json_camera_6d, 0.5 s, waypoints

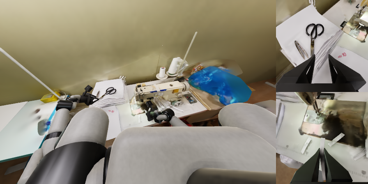R 82 193 666, -37 23 90, 87 -25 42, 11. L -361 55 668, 45 3 89, 79 45 -42, 39. Base. Camera 669, -2 -68 -74
{"right": {"position": [0.082, 0.193, 0.666], "rotation": [-0.326, -0.939, 0.110, 0.872, -0.254, 0.419], "gripper": 0.011}, "left": {"position": [-0.361, 0.055, 0.668], "rotation": [0.411, -0.894, -0.179, 0.792, 0.447, -0.416], "gripper": 0.039}, "base": [0.000, 0.000, 0.000]}

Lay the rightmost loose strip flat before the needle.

{"right": {"position": [0.078, 0.200, 0.678], "rotation": [-0.220, -0.966, 0.138, 0.922, -0.160, 0.354], "gripper": 0.000}, "left": {"position": [-0.361, 0.055, 0.669], "rotation": [0.411, -0.894, -0.179, 0.792, 0.447, -0.416], "gripper": 0.040}, "base": [0.000, 0.000, 0.000]}
